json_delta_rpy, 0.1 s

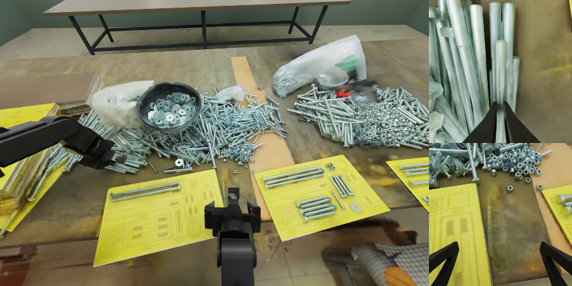R 435 -249 54, 76 -3 -64, -2 -100 2, 99. L 596 187 29, 12 1 -99, -96 26 -12, 8. Camera 287 -205 557, 60 1 -80, 0 -100 -1

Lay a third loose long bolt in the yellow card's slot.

{"left": {"rotation": {"roll": 0.0, "pitch": -0.1, "yaw": 0.0}, "grip": 0.00}}
